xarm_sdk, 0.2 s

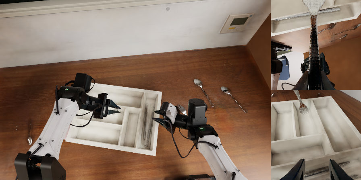R 298 -119 166, 43 80 -41, 88 -47 0, 31. L 327 42 208, -8 -78 -62, 94 -26 21, 14. Camera 59 -16 917, 45 -3 -89, -10 -99 -2
right.set_servo_cartesian([298.5, -119.4, 165.8, 179.6, -65.7, 62.1])
right.set_gripper_position(280)
left.set_servo_cartesian([327.0, 42.1, 208.0, 161.0, 49.1, 59.7])
left.set_gripper_position(122)

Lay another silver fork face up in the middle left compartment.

right.set_servo_cartesian([306.2, -152.0, 163.1, 176.4, -56.9, 58.4])
right.set_gripper_position(324)
left.set_servo_cartesian([342.9, 53.6, 187.0, 166.5, 36.0, 65.9])
left.set_gripper_position(0)
